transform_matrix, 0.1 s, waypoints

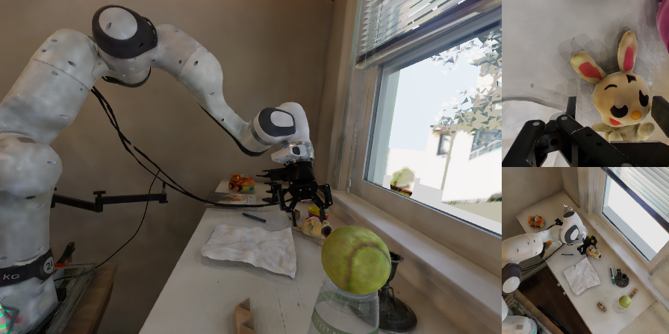R 650 -45 30, 5 -44 -90, 96 -21 16, 76. Camera 303 -588 253, 30 94 -14, 95 -29 9
matrix: 0.263 0.963 0.054 0.650 0.874 -0.214 -0.437 -0.045 -0.409 0.162 -0.898 0.030; gripper: 0.076

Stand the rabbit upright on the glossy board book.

matrix: 0.255 0.964 0.078 0.658 0.888 -0.201 -0.414 -0.046 -0.384 0.174 -0.907 0.022
